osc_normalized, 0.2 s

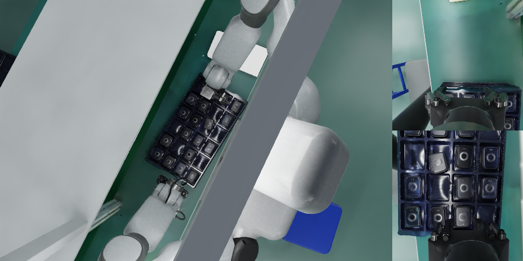R 260 -249 104, 0 0 -100, 100 -7 0, 45. L 236 181 150, 0 -1 -100, 99 -12 1, 89. Camera 208 25 1480, 3 -6 -100, -90 -43 0

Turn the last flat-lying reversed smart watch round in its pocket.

[-0.003, 0.014, -0.023, 0.009, -0.001, -0.005, 0.00, 0.000, 0.000, 0.000, 0.000, 0.000, 0.000, -1.00]
